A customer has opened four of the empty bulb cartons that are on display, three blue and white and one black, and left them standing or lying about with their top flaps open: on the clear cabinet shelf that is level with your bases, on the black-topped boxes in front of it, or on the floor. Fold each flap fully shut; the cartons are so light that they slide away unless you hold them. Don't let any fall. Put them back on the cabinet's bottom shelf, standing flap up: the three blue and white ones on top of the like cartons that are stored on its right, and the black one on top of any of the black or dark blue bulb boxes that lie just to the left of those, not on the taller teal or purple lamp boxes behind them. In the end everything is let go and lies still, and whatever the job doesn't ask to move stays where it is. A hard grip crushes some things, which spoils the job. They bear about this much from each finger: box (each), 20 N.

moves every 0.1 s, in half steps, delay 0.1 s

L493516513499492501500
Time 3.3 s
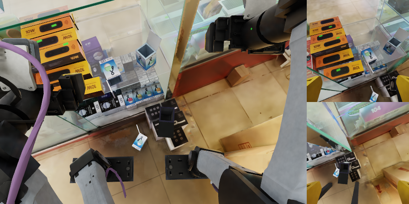C569 R550583321498588548600502501093 L448581302497555583600501503093

L485532525499484501500
L496558545493486499500
L502564559493486499500
L518566569496490499500
L526566573497488497500
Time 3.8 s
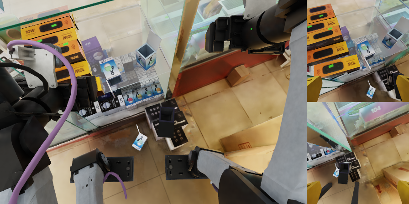C569 R550583321498588548600502501093 L453595307501564577600498500093

L539572576500488497500
L551574580501488496500
L567580578503488494500
L580582579505488491500
L592588568505488491500
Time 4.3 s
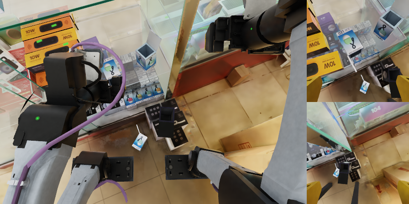C569 R550583321498588548600502501093 L467617317507573568600496494093

L600592562507486490500
L603594548507486490500
L605596539507486490500
L599594526507486490500
L597594519507486490500
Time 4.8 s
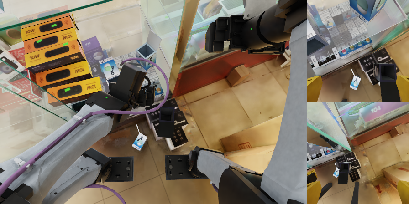C569 R550583321498588548600502501093 L487642320508581558600496491093

L597588513508486488500
L600582513511486485500
L596582504509488487500
L593586499508488488500
L589588495507490490500
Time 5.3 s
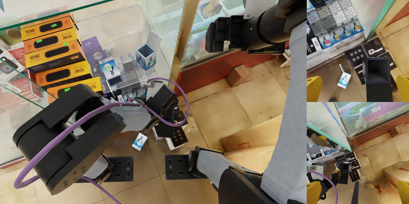C569 R550583321498588548600502501093 L507669315508586551600497491093

L586588492508490491500
L560572488506496497500
L536558484501500501500
L518528498
L512510508506496500500
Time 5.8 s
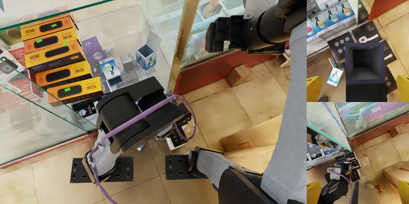C569 R550583321498588548600502501093 L517687308507588546599498489093

L510500512507496498500
L510500512507496498500
L509500511506496500500
L507500510506498500500
L505502507504498501500
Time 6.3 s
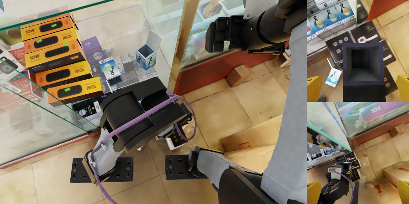C569 R550583321498588548600502501093 L518688309507588547599497490093

L500502503
hold
hold
hold
hold
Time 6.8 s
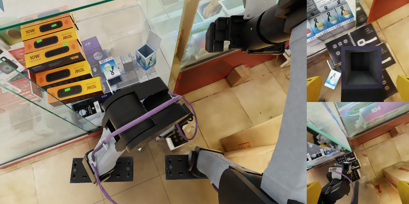C569 R550583321498588548600502501093 L519688309507587549600498491093

hold
L504510504500502500500
L512518511500504497500
L516528518498504496500
L519532520500504494500
L519534523500506494500
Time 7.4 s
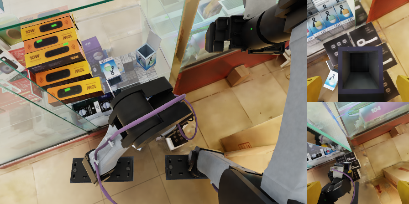C569 R550583321498588548600502501093 L520691310506587549600498491093

L517536526498506496500
L514536526498506496500
L512536525497506494500
L509534519496506496500
L506534517496506496500
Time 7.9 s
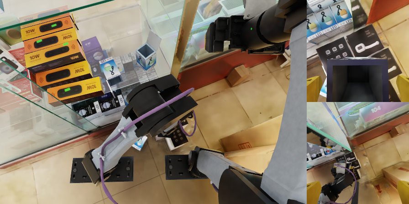C569 R550583321498588548600502501093 L521699315506587550600499491093

L505524513497504497495
L503518508499502499495
L503508506499502499495
L503504503499502499495
L500502503499502499495
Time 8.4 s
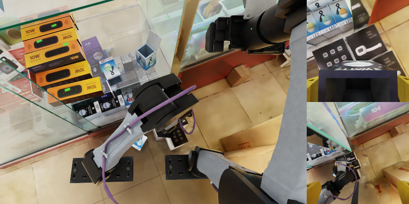C569 R550583321498588548600502501093 L522703317505587550600499492087

L499502501499502499495
L499502501499502499495
L499502501499502499495
L499504501499502499495
L497504500499502499495
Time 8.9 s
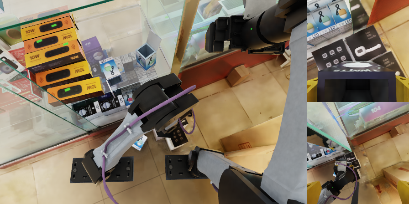C569 R550583321498588548600502501093 L522703317505587550600498492078

L499504499497502500495
L500502497497502500495
L501502496497502500495
L503502494496502499495
L503502494497502497495
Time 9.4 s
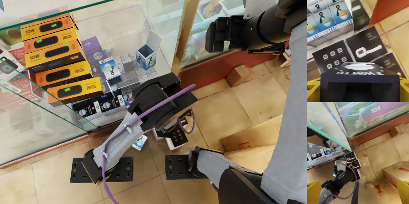C569 R550583321498588548600502501093 L521703318505586550600498492072

L500502494499502499495
R477512501506470503500 L491484483494502503507
R455526502512438508500 L479468473490502507500
R442546495513420512500 L483448471489512506500
R440548491518414513500 L496426478492520503500
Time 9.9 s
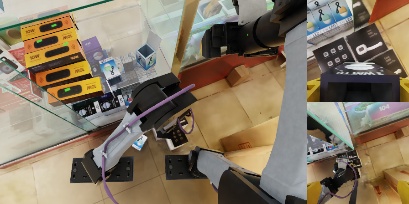C569 R547588321489589545599505515093 L520702315505588547600499490071

R439552487519416512500 L520404496497540489500
R440556486520416513500 L529390507501558479500
R443568483518418516500 L510390504500570473500
R447576484515420519500 L503392497502578472500
R443578480515420519500 L496398483502580469500
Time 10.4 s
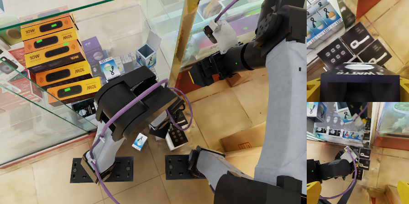C569 R540602317464586535583513554093 L520689314521590539595492469071

R441580478514418521500 L495402473501580466500
R442580471515420522500 L489408462501578466500
R443580467517422523500 L487412452503578464500
R443580461517424523500 L490408452507576460500
R443580458517424526500 L492400455511576458500
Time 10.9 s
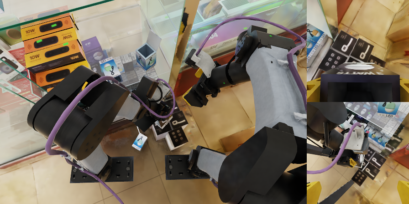C569 R532621311443581515549518585093 L515672313550583526572476435071

R443578453512428528500 L491400451514572456500
R446576450507434528500 L489400444514570453500
R451556452500452524500 L493400445516564453500
R460536458491470522500 L495398446518560451500
R470512470492484517500 L499408445515554451500
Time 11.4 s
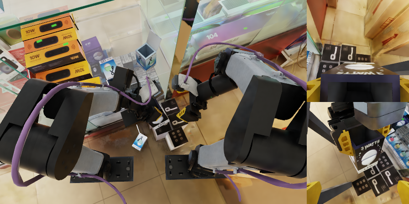C569 R525640303433573488506521598093 L509657307575566507535469411071

R476500478492492514500 L499416442511548453500
R484488482495498512500 L502422448510540457500
R487484482492500509500 L502426450508534459500
R487484482492500509500 L504440472506522467500
R487484482492500509500 L505454488503512476500
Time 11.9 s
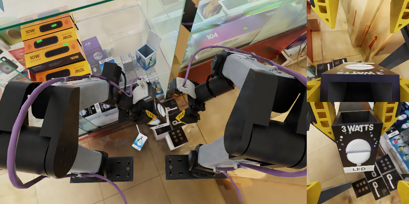C569 R524642302433573486501520598093 L507647303586551494508476403071

R487484482492500509500 L507464493499506483500
R487484482492500509500 L508468494495504485500
R487484482492500509500 L508472491491502486500
R487484482492500509500 L507472490490502488500
R488484484492502509500 L507472490490500488500
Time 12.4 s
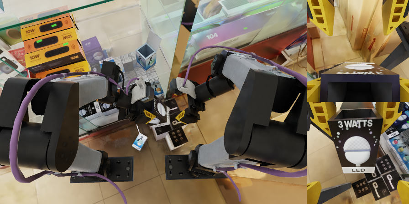C569 R524642302432572486501520598093 L507644302588547492501482402071

R491488486493500505500 L507472490490500488500
R493492490 L505476491490500491500
R497494494 L504482493493500493500
R497498497 L503488494496500496500
L501494496
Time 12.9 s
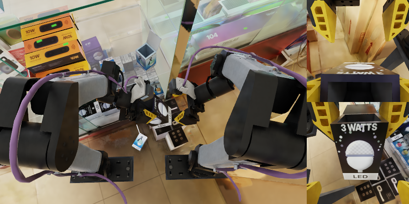C569 R522640300430569483500524597093 L508642302590543490500479402071

hold
hold
hold
hold
R495504509504506498500
R488506516510510495500
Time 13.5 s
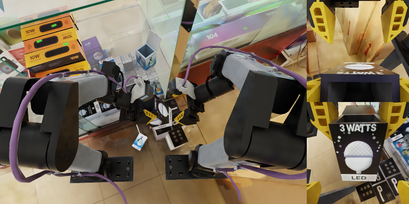C569 R522640299430569483500524597093 L508641301590541490499477403071

R481512518511510494500
R478518521513510495500
R478524521511510497500
R478528521510510498500
R477532522507508498500
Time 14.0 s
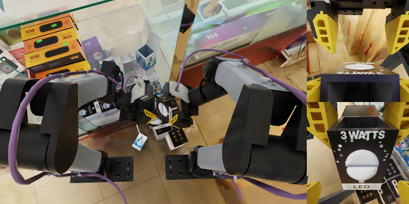C569 R517642298431571486502522598093 L508641301590541490499478403071

R477536522506506500500
R475536521504506501500
R477538519503506500500
R477536517501506501500
R479534516
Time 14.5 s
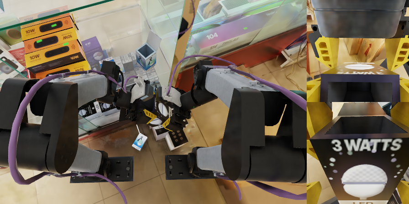C569 R512647297432572485502522598093 L508641301590541490499478403071

R486528512503504500495
R491522510504500501495
R495516514504500501495
R498514514504502501495
R498512514504502501495
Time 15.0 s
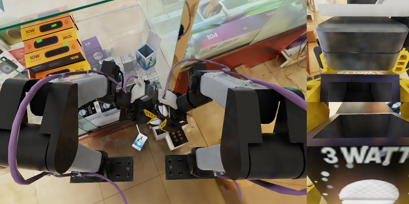C569 R510650296432572485501522598088 L508641301590541490499478403071

R499512513501502501495
R499512510501502501495
R498510509500502500495
R499508507500502500495
R499506507500502500495
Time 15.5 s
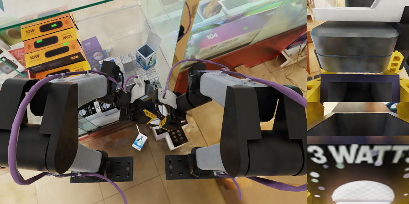C569 R510651297432572486501521598079 L508641301590541490499478403071

R500504506500500500495
R500502503500500500495
R500500503500500500495
R501498501500500500495
R501498501500500500495
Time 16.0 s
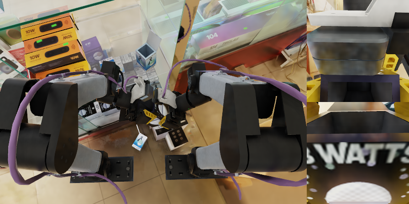C569 R510652297432572486502521598072 L508641301590542490499478403071

R501498501500500500495
R501498501500500500507
R500498500
R501498501
R501498501
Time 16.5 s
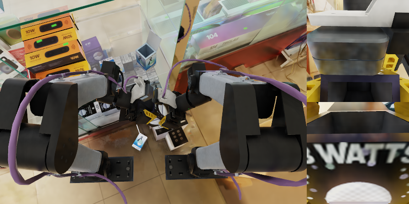C569 R510652297432572486502521598071 L508641301590542490499478403071

R500498500 L500502500500500500522
R500498500 L500502500500500500522
R500498500 L499502499500500500513
R500498500
R500498500
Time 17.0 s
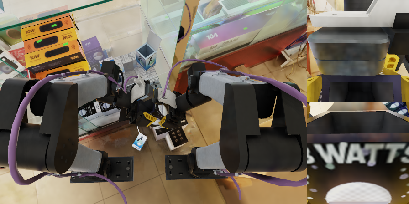C569 R510652297432572486502521598071 L508641301590542490499479402092

R500498500
R501500501 L488500489496502504500
R500500500 L477500481496506507500
R500500500 L467494480495506506500
R500498500 L464488483495508506500
R500500500 L463484493495506506500
R500500500 L463486496493506505500
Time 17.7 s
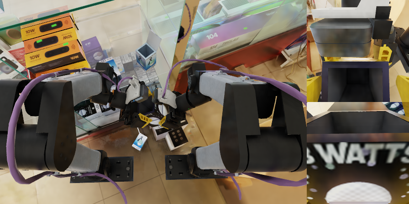C569 R510652297432572486502521598071 L504639300590542491499480402092

R500498500 L455486510498496509500
R499498501 L450482525503486511500
R521492522505510510500 L442484545511466515500
R543486542508520518500 L439484563518450519500
R569482561508536527500 L441484573523444519500
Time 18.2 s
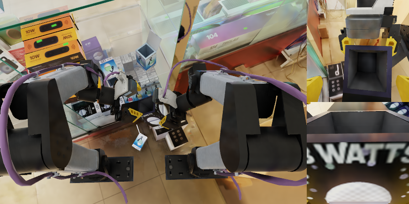C569 R511652298430571488505521598071 L494636306589546504512487402092

R578482569508544532500 L445490577523442516500
R566468567506552541500 L450494581523446513500
R554456566503558547500 L451494580525448512500
R505434554509546552500 L452490581526448510500
R465422544514534556500 L451484580529448510500
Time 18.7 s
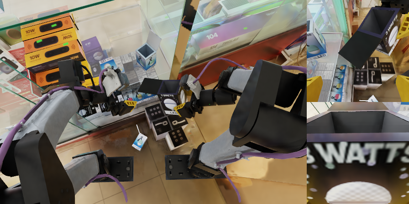C569 R526649311419556516534524591071 L485634317578550539543503410092

R430434520515514549500 L454478580532450510500
R411450497513500542500 L455474578534450510500
R423478481505494527500 L459474568533452509500
R444500473499492518500 L463474561531454507500
R473502486502496510500 L476484543523468505500
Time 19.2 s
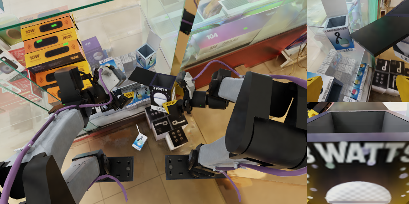C569 R514642310409537520533533588071 L479635325562546563565516425092

R486496498507498507500 L487494529513482504500
R492494503509500505500 L490494523509490502500
R493494502509500505500 L492492520507494504500
R492494500507500507500 L494494519506494503500
R493494499507500507500 L494494519506494503500
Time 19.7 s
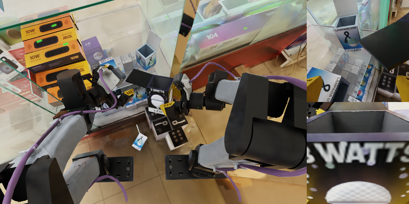C569 R512643309408535519532534588071 L478635327557544570570519431092

R494494500507500504500 L494494519506494503500
R497494503506500503500 L495496517506494503500
R497496503 L495496514504494504500
R499496501 L495496512
L496496507
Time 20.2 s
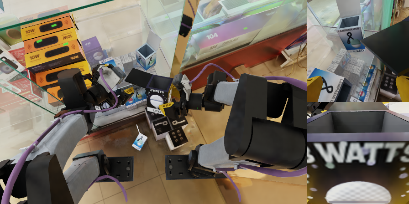C569 R511642309408533520531533589071 L477635329555543571571521433092

L497498503
hold
hold
hold
L507486501492498500500
L511474502483496501500
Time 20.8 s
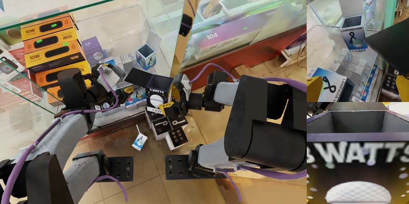C569 R511642309408532520531532589071 L477635329554544572572522434092

L512442514485494502500
L506418520489492500500
L515408519493490502500
L525410515493486502500
L547420505496488502500
